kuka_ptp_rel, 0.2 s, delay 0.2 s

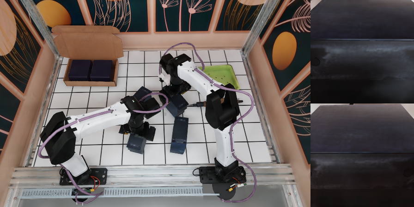R joints 32 119 105 -76 0 -5, 345 -106 99, -2 0 -100, 57 -82 -1, 92. L joints -57 94 71 -67 0 -42, 157 65 94, 0 1 -100, -26 -97 -1, 91. Camera -166 -7 939, 49 -1 -87, -2 -100 0

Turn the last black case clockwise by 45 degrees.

R: PTP_REL {A1 -0.03, A2 -0.33, A3 -0.12, A4 0.14, A5 0.09, A6 -0.03}
R: GRIP(51.3)
L: GRIP(51.5)
